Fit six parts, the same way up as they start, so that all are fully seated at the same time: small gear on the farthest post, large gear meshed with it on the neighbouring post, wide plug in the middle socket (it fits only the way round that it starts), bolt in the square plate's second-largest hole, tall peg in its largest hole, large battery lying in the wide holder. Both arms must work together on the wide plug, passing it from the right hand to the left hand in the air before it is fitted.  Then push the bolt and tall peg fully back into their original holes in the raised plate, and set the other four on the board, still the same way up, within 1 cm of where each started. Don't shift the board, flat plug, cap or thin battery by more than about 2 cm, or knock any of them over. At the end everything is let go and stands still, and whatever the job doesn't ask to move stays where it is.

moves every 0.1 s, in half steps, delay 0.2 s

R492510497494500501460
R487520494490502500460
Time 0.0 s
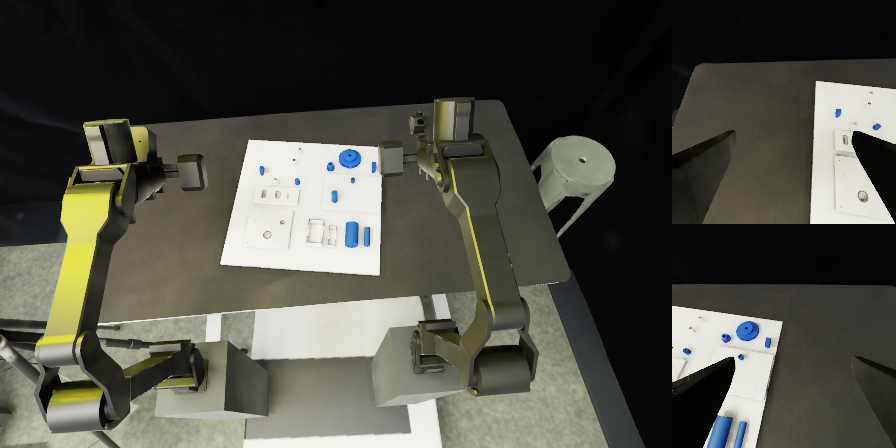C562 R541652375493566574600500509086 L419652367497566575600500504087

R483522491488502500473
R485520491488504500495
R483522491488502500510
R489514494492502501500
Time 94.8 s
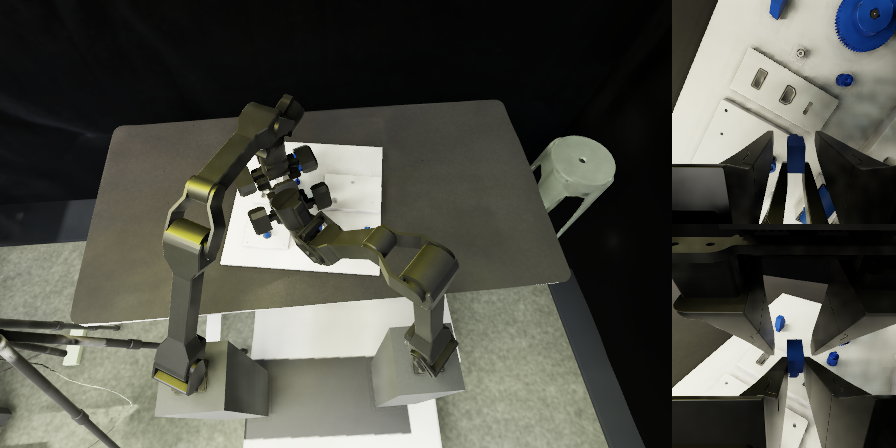C562 R467696378462542582591500542009 L466697383496599509591500541031

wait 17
R500498500500500500506 L500500500500500500495
L500502500500500500495
L500500500500500500493
L500500500500500500493
L500500500500500500493
L500502500500500500495
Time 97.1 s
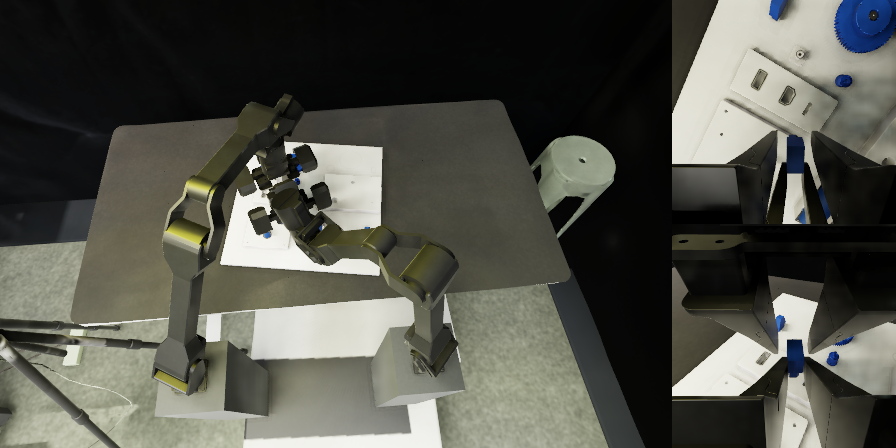C562 R467696378462542582591500542009 L466696383496599510591500541018

L500502500500500500494
L500500500500500500495
L500500500500500500495
L500500500500500500495
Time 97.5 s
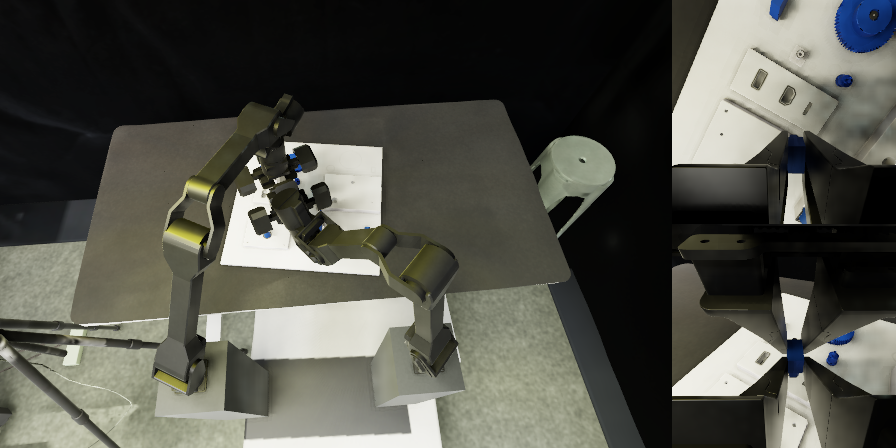C562 R467696378462542582591500542009 L466697383496599510591500541010

L500500500500500500506
hold
hold
hold
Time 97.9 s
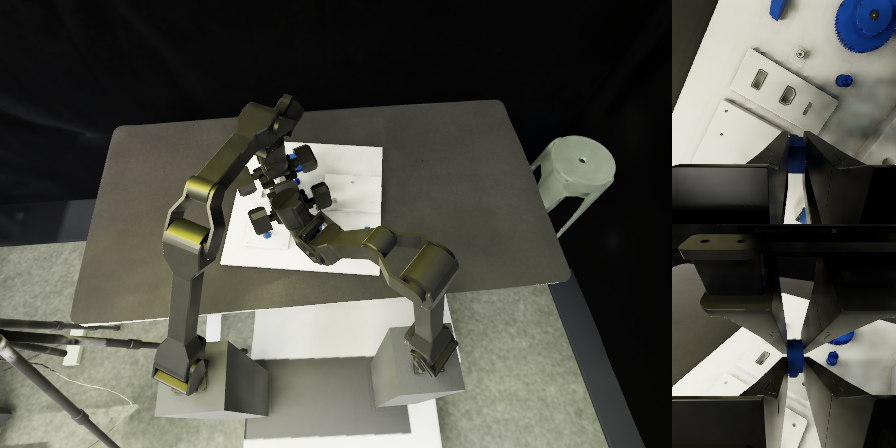C562 R467696378462542582591500542009 L466697383496599510591500541009

R500500500500500500522 L500500500500500500490
R500500500500500500522
R498500500500500500514
hold
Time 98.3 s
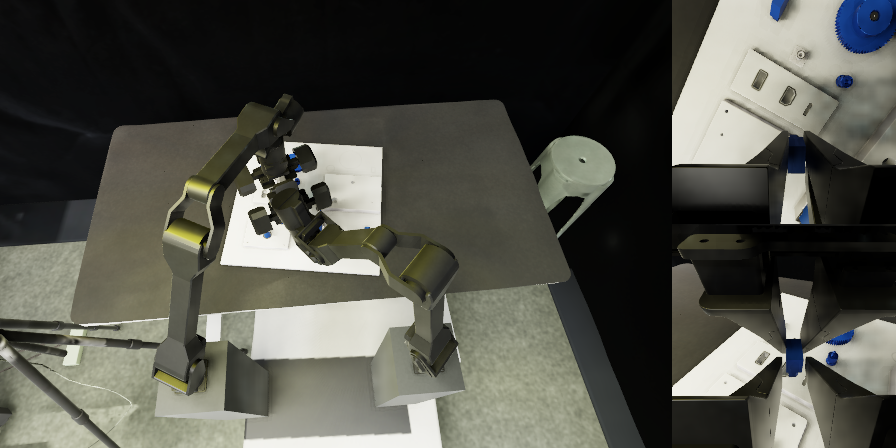C562 R467696378462542582591500542034 L466697383496599510591500541009

hold
hold
R504494489
R512490480
R513490474
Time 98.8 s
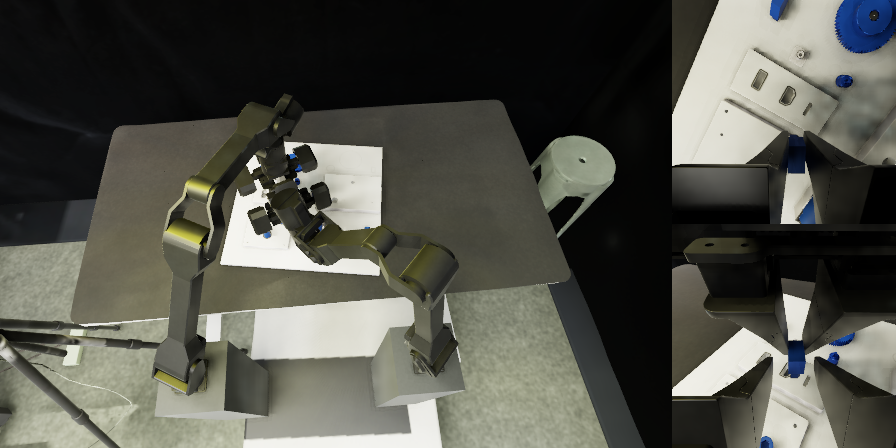C562 R467695378462542582591500542030 L466697383496599510591500541009

R513492474
R509494485
R513496486498500500500
R519496483496500499500
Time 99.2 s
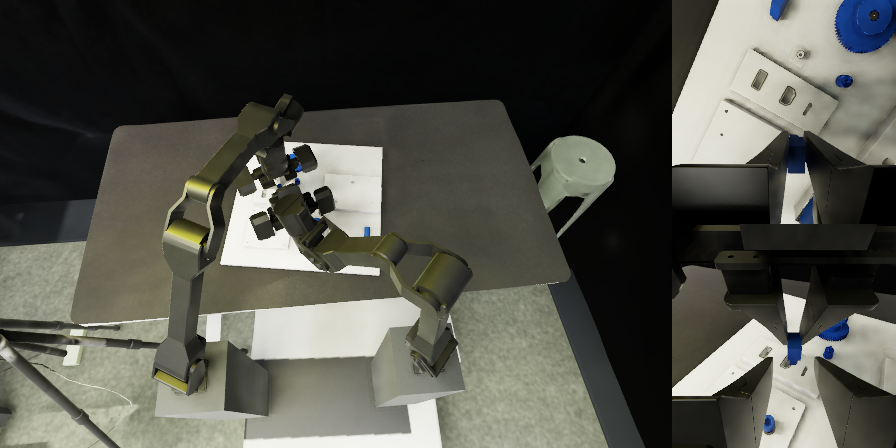C562 R469693374462541583591500542030 L466697383496599510591500541009

R522496480
R519498483496500499500
R523500486486504498500 L499502504500506500492
R527504486479508494500 L497504506500514500492
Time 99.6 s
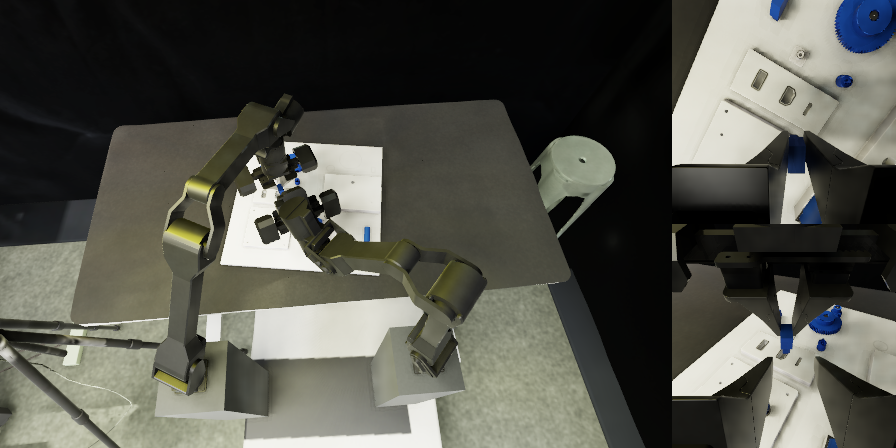C562 R472692370462543582591500542030 L466697383496599510591500541009

R526504488477510494500 L497506508500516500492
R528504489479508494500 L497506508500514500492
R528504489481508495500 L497506508500514500492
R528506489481506495500 L497506508500514502492
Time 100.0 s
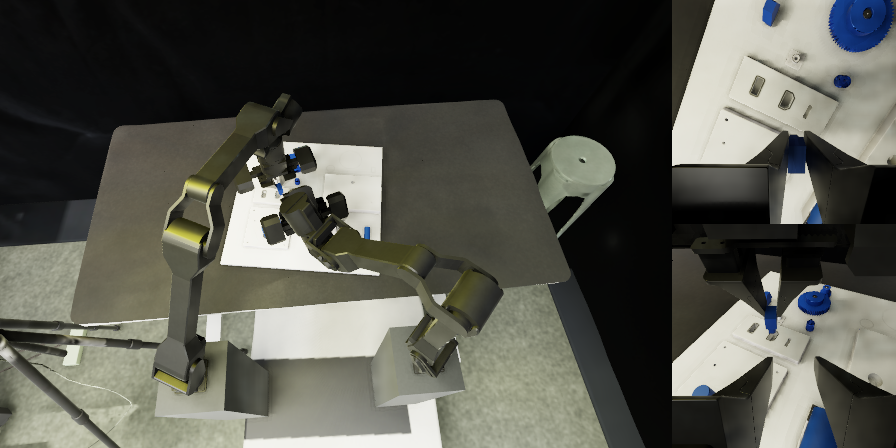C562 R478692368468555577593502537030 L466697384497599510594500534009

R526506490482506497500 L499506508502514502492
R528504491482508497500 L499506506502512500492
R528504491483508495500 L497508506500512500492
R530504489483506495500 L497506508500512500492
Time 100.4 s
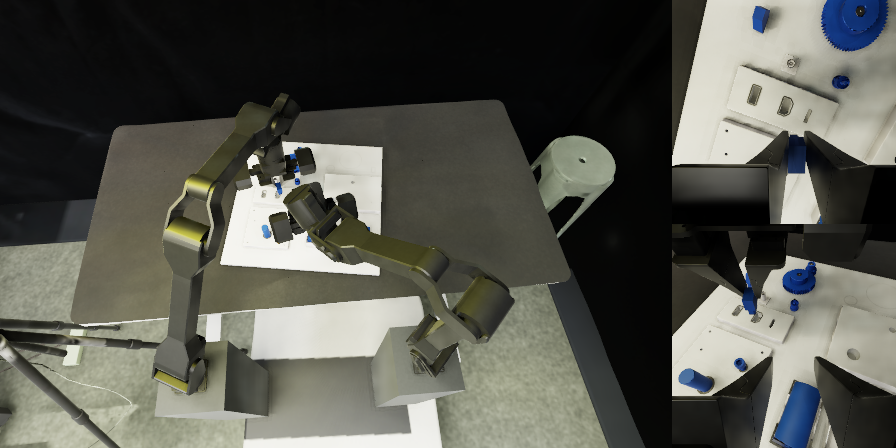C562 R484693366474565571595503532030 L465699385497599510597500525009

R530506489483506495500 L497506508500512500492
R517504495488504498500 L497506504500508500492
R517502495488506498500 L499504504500508500492
R522502492487506496500 L499506506500512500492
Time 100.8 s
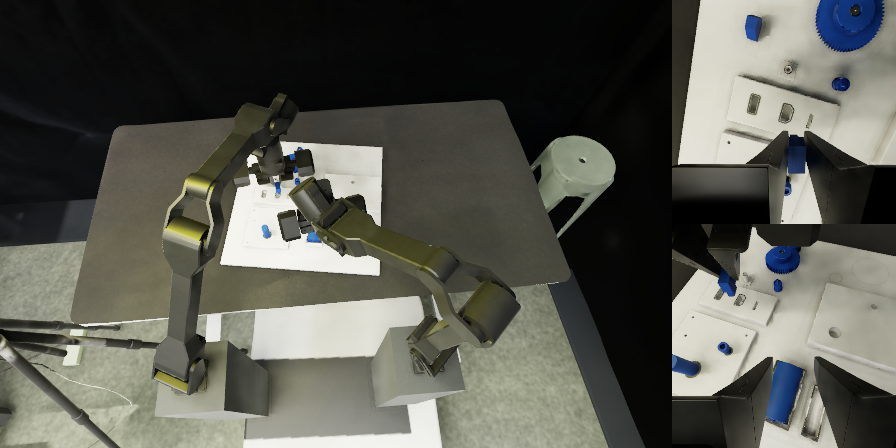C562 R490693363480575563596503526030 L464700387498599511599500517009

R528506489483506495500 L499508506500514500492
R528506489483506495500 L497508506500512502492
R517502495488504498500 L499506504500508502492
R514502492490504498500 L497504506500508500492
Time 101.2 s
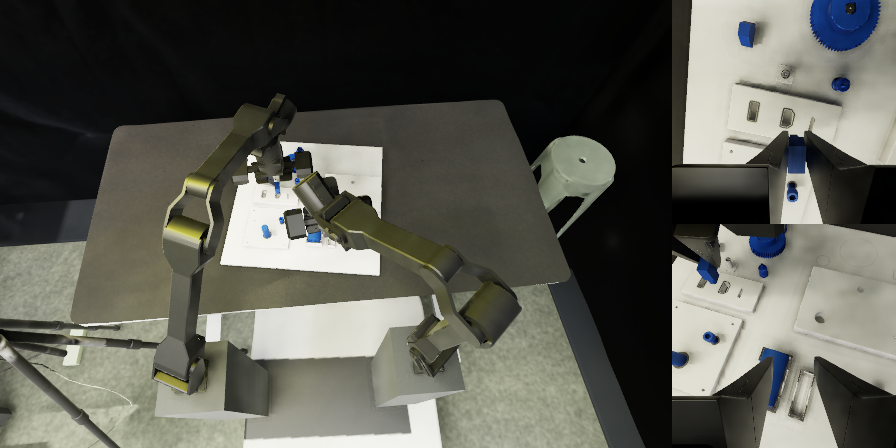C562 R494694362485580557597503522030 L464701388499599511599500510009

R519504493489506496500 L497506504500508500492
R521504494487506496500 L499508506500508500492
R519502493489504496500 L499508504500508500492
R516502493490504498500 L499506504500508500492
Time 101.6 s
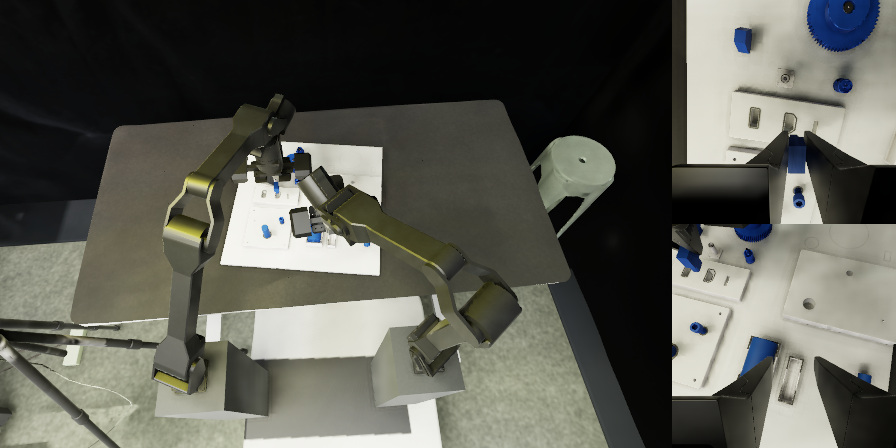C562 R497694361488585551598503518030 L463702388499599511600500505009

R513504494490504498500 L499504504500508500492
R509502495492502499500 L500504502
R511504496494502497500 L500506502500504500492
R511502496494502499500 L500508502500504500492
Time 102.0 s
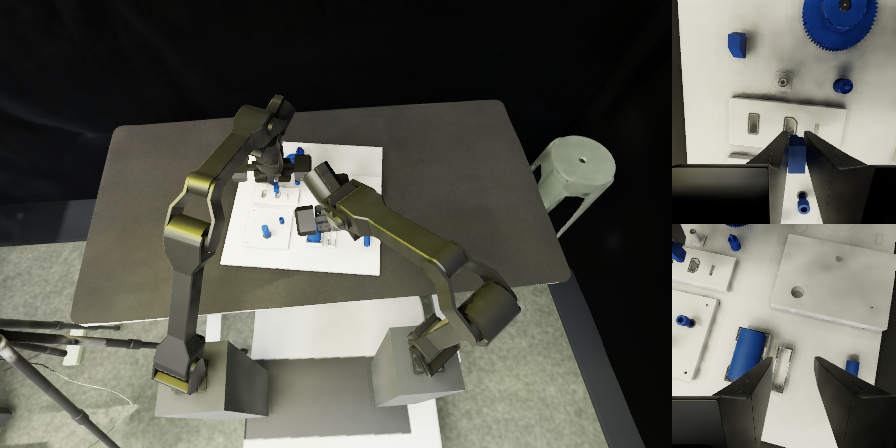C562 R501694359491589545599502515030 L463703389500599510600500499009

R511502496494502499500 L498510502500504500492
R509502497494502499500 L500510502500504500492
R507502497494502497500 L500508502
R509502497494502497500 L498506502500504500492
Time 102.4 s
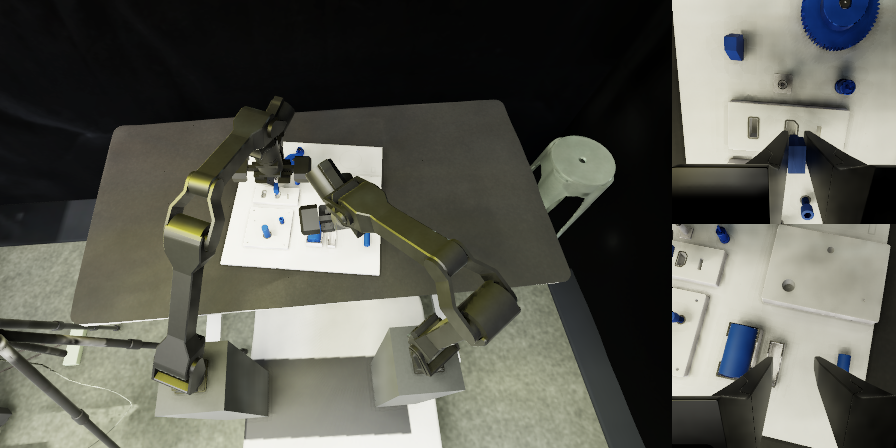C562 R503694359493590542599502514030 L463705389500599511600500497009

R509502495494502499500 L500508502
R509502495494502499500 L500508502500504500492
R509502495494502499500 L500508502500504500492
R509502497494502499500 L500506502500506502492
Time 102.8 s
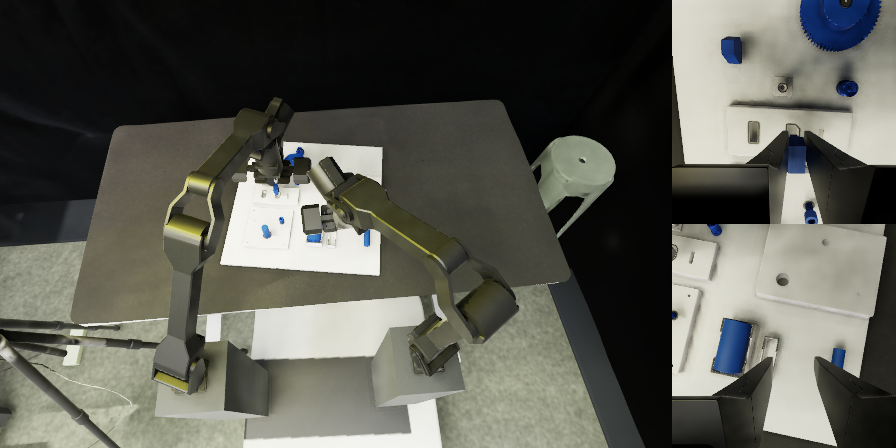C562 R504694358495592539599501512030 L463706390500599511600500495009

R509502497494502499500 L500508502
R509502495494502497500 L500508502
R509502497494502497500 L500506500500504500492
R504502499
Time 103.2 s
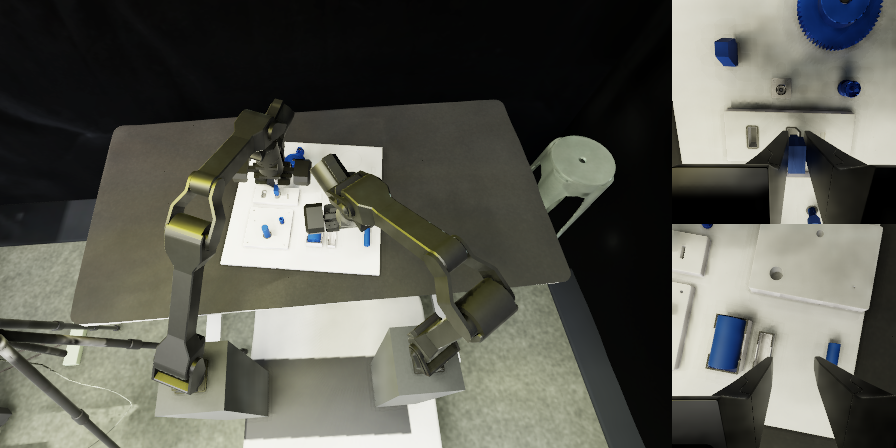C562 R506694357496593535599500511030 L463707390500599510600500493009

hold
hold
hold
hold
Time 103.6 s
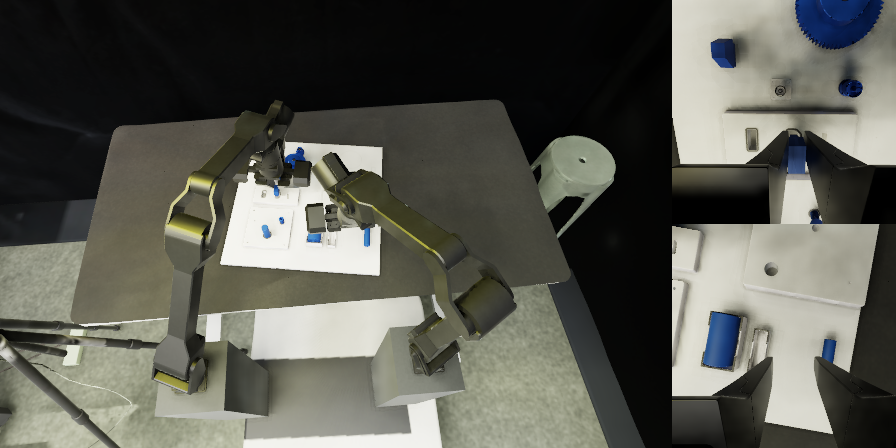C562 R507695357497594534600500510030 L463708390500599510600501491009

L500504500
L498508500
L500506500
L500504500
L500506500
L500508500
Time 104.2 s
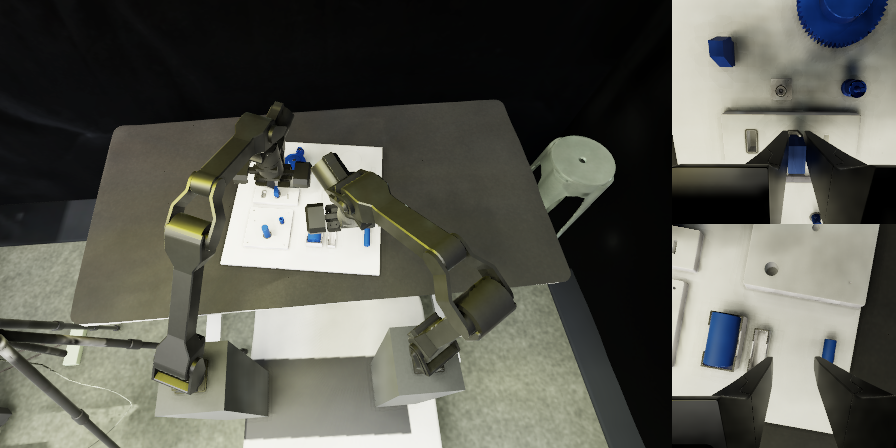C562 R507695357497594533600500510030 L463709390500599510600501491009

L500508500
L500510500
L500510500
L500508502
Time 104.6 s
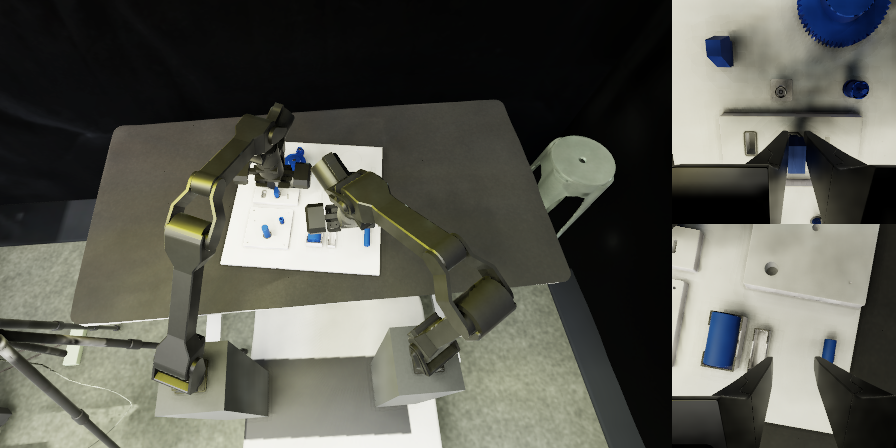C562 R507695357497594533600499510030 L463710390500599511600501491009

L500508500
L500508500
L500504500
hold
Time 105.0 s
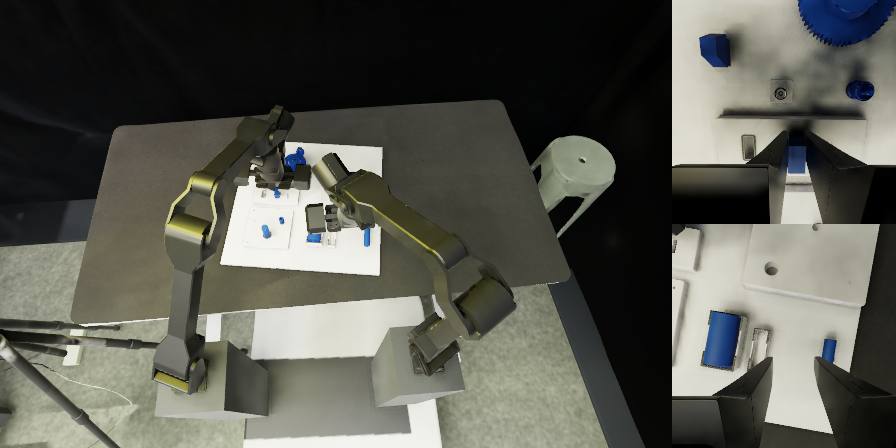C562 R507695357497594533600499510030 L463712390500599511600500491009

hold
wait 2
R500500500500500500514 L500502500500500500524
R500498500502500500514 L500500500500500500524
R500500500500500500506 L500500500500500500521
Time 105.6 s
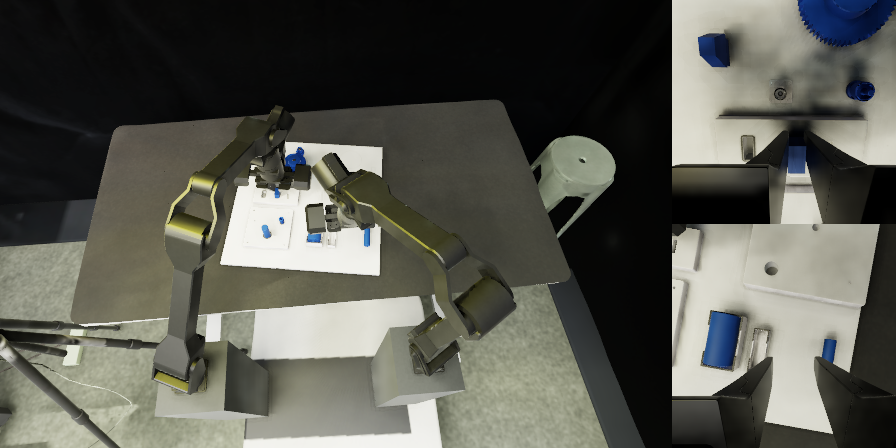C562 R507695357497594533600499510034 L463712390501599511600500491010

hold
L496486499
L492476499
L492470497
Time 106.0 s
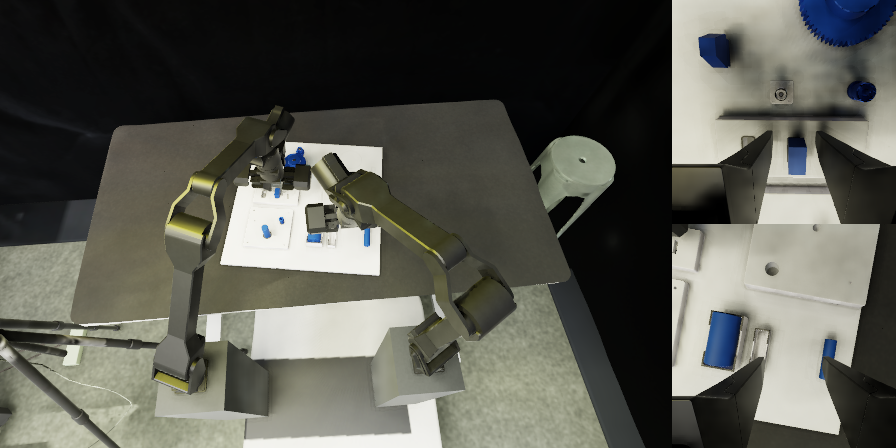C562 R507695357497594534599500510043 L463712390500599511600501491032

L494470497502500500500
L484478497506498499500
L477486494506498499500
L473490493506498501500
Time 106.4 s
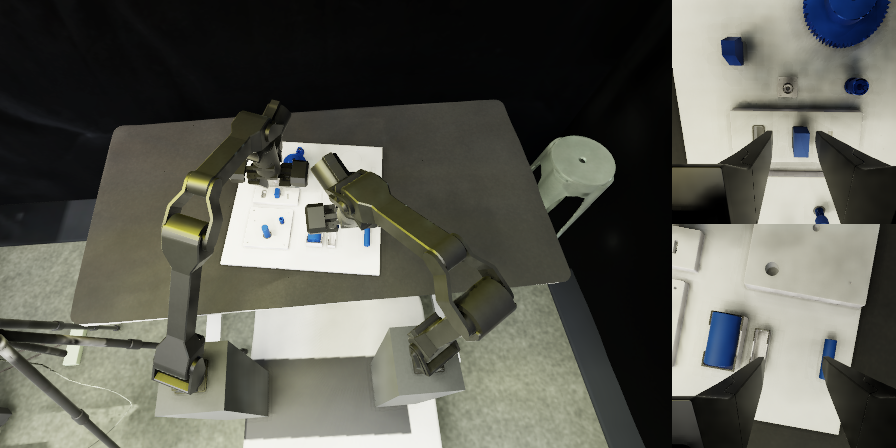C562 R507695357497594534599500510043 L461707390501599511600500491032

L473488493506498501500
L472488495506498499500
L472488495506498499500
L481492495
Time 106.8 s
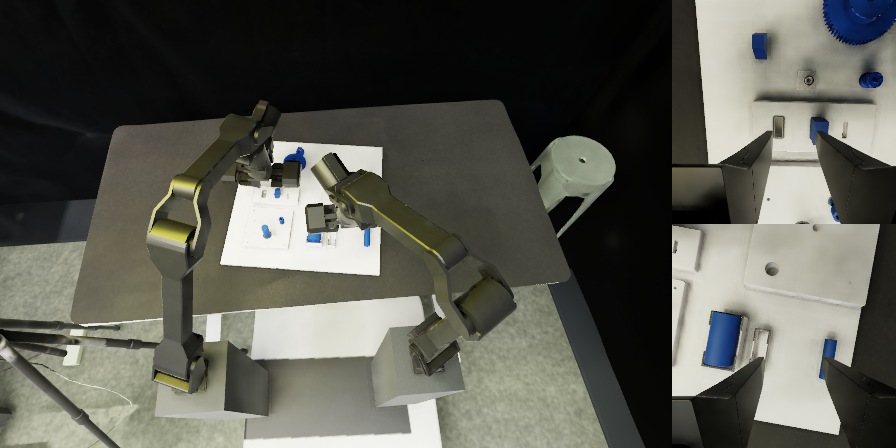C562 R507695357497594534599500510043 L456705388501599515600501493032

R494502501498502502500 L481490495504500501500
R487502502494504501500 L477488494506500501500
R486502502492504501500 L471486493506498501500
R484500501492504501500 L473488491506498499500
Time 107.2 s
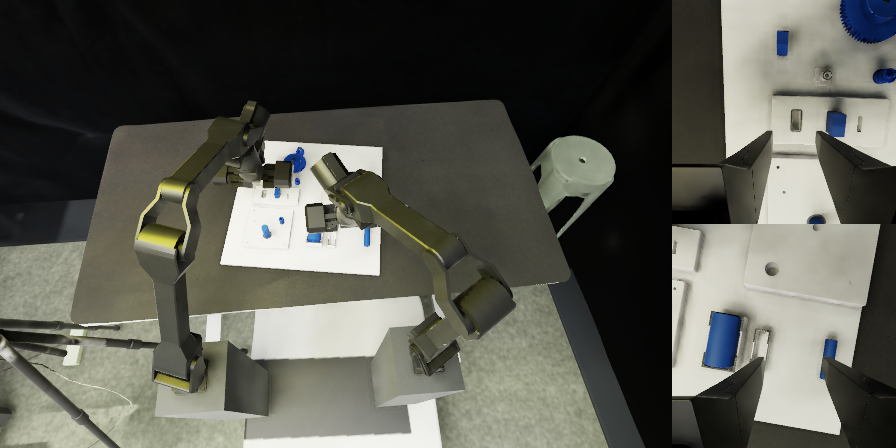C562 R506695357497595532600500508043 L451703387501598519600501493032

R484502501492504501500 L475488492
R484500501492504501500 L475488494506498499500
R486502502492502501500 L473486493506498501500
R487502502494502501500 L475488494506498501500
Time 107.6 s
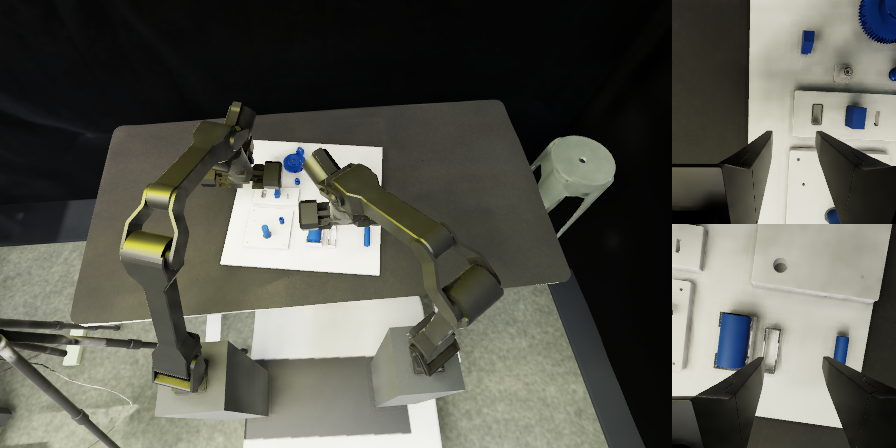C562 R503695357498596527600500506043 L446701386500598522600501495032

R486504502492504501500 L477488490506500501500
R484502501492504501500 L478486488506498499500
R484502501492504501500 L476484488506498499500
R485504503492504501500 L478484486506498499500
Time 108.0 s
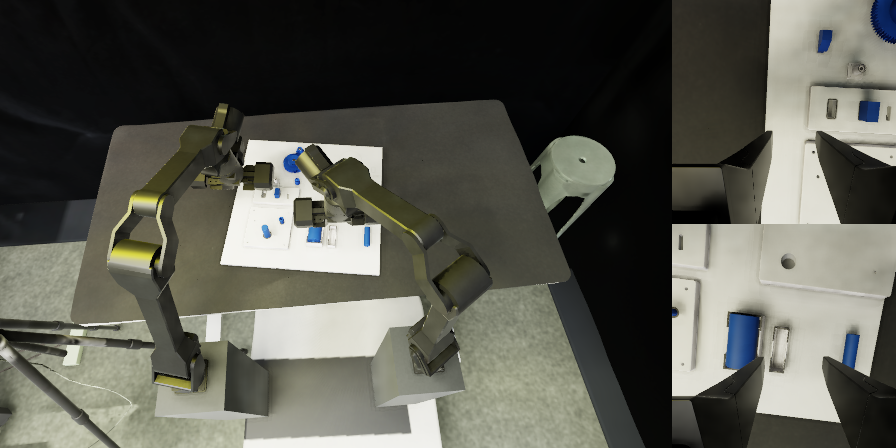C562 R500696358498597522600501504043 L442698384500597526600501496032

R483504503492504501500 L478484488508498501500
R484504501492504501500 L478484488506498501500
R486504502492504501500 L478484488506498501500
R486504502494504501500 L480488486506500499500
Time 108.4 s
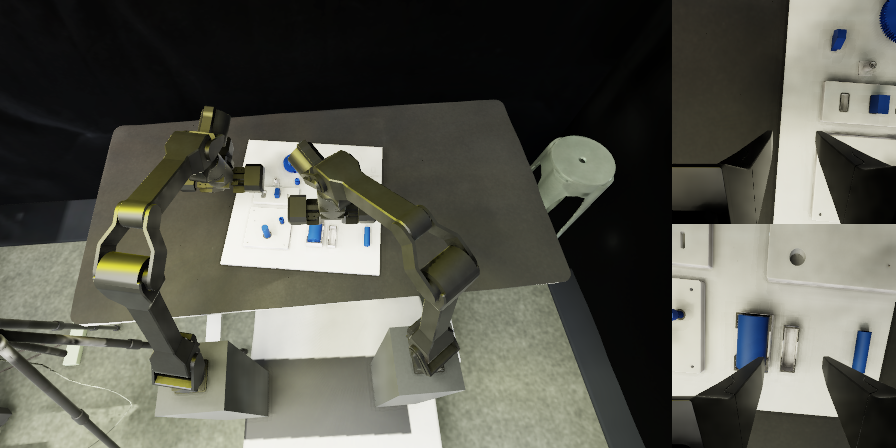C562 R497696358499599517600501501043 L437695381500595530600501497032

R486506502492504499500 L480486486506500499500
R486508502492504499500 L480484484506498499500
R486508502492502501500 L480482484508498501500
R486508502492504501500 L480482484508498501500
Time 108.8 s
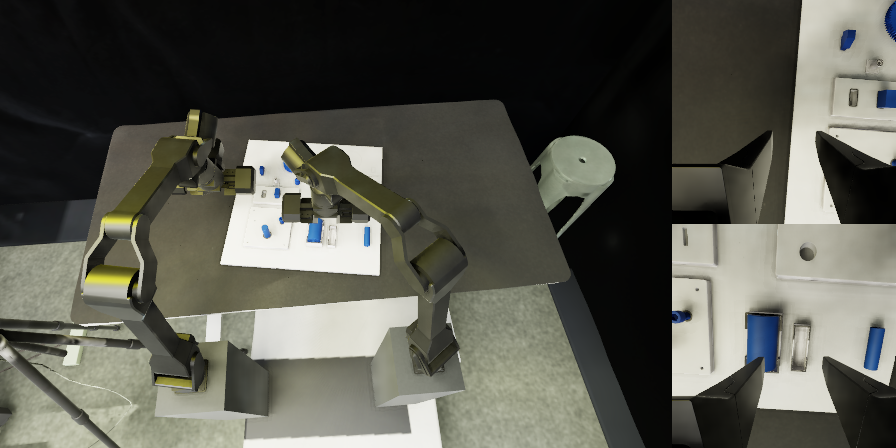C562 R494697358500599512600500498043 L433692379500594534600501498032

R484508501492504501500 L480484484508498499500
R483508503492504501500 L480484484506498499500
R483508503492504501500 L480484484506498499500
R486510502494502501500 L482484485506498501500
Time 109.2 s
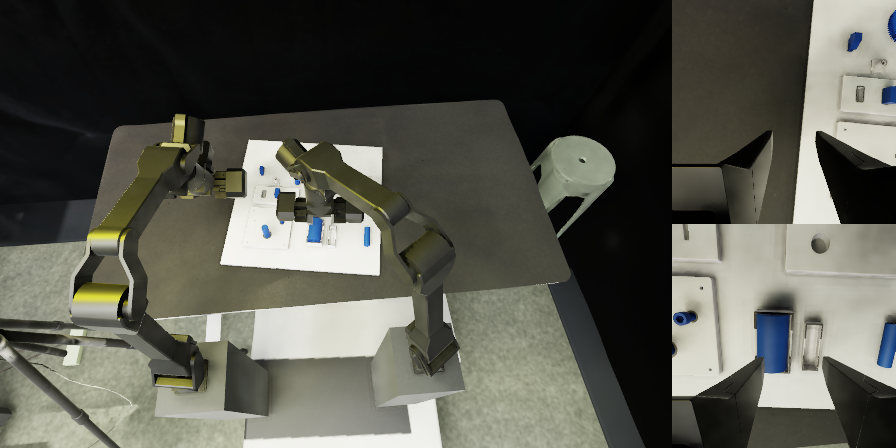C562 R491699359500600507600500496043 L429689376499592539600501500032

R489510502496502501500 L482486485506498501500
R494512501 L482482485508498499500
R496510501498502500500 L480484484508498499500
R496512501 L481482482506498499500
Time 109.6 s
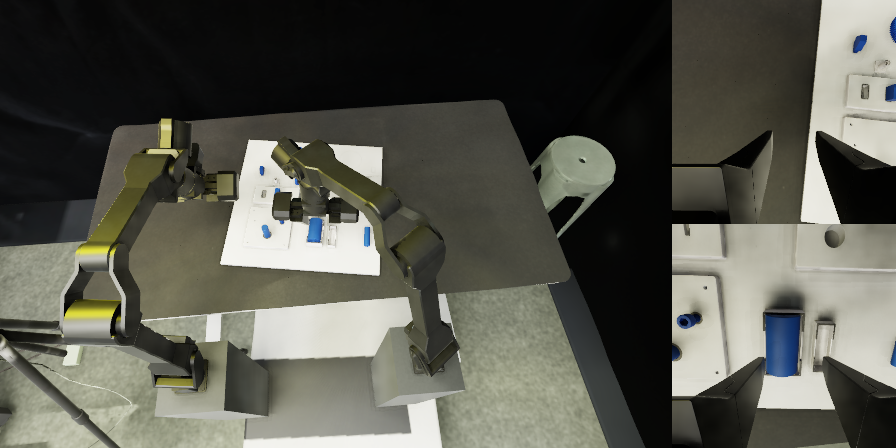C562 R489701359500600503600500494043 L425686373499591542600501502032

R496514501496502499500 L481482482506498501500
R494512501 L483482483506498501500
R494512501 L482484485508498499500
R496512501498502500500 L482484485506498499500
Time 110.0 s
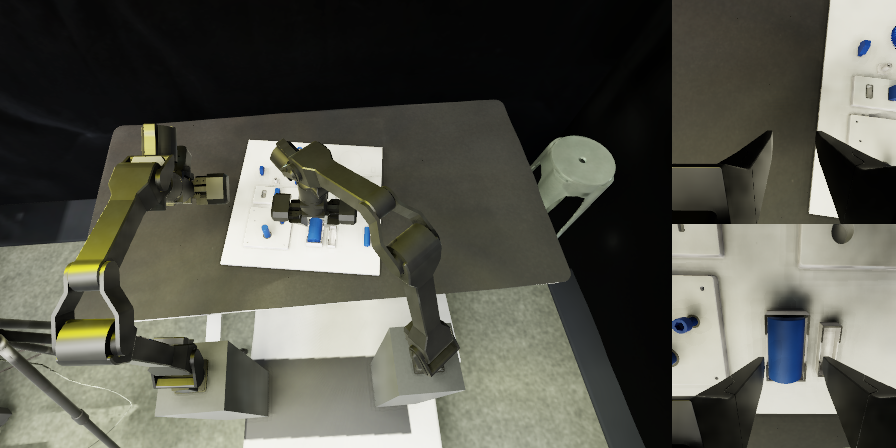C562 R488704359500600501600500493043 L422683369498589546600500503032

R498512500 L484486485506500501500
R498508500 L486486487506500501500
R500506500 L488488490
R500508500 L488488490504498499500
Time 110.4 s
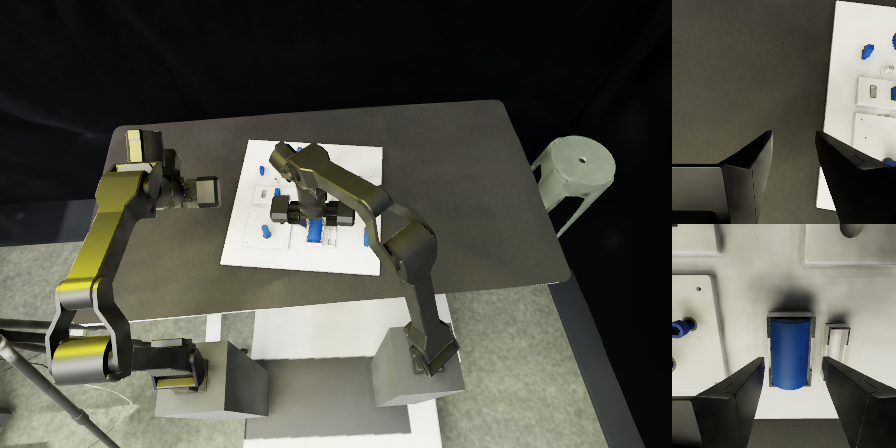C562 R487706359501600500600499492043 L418680366497586550600501504032

R500508502 L490490490
R500506500 L492492490504498501500
R500506500 L491492492
R502506500 L493492493
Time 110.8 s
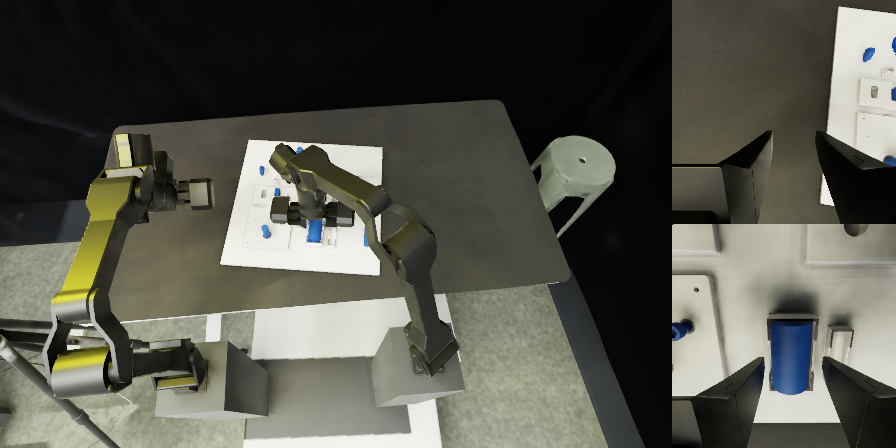C562 R487707359501600500600499492043 L416678364497585552600500505032

R500504500 L491494494504500501500
R500502500 L493494495
R500504500 L495494495
R500504500 L495494495
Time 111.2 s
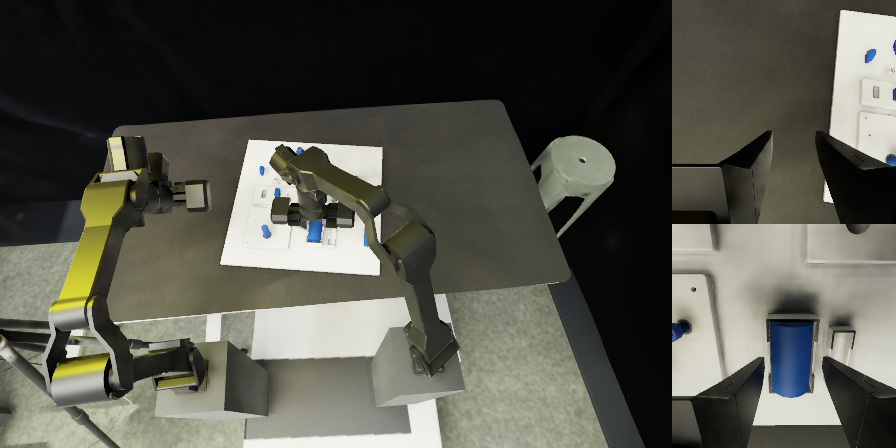C562 R487708359501600500600499492043 L414676363497584554600500506032

R500504500 L495494495502500500500
R500504500 L495494495504498499500
R500504500 L495494493
R500504502 L495494495
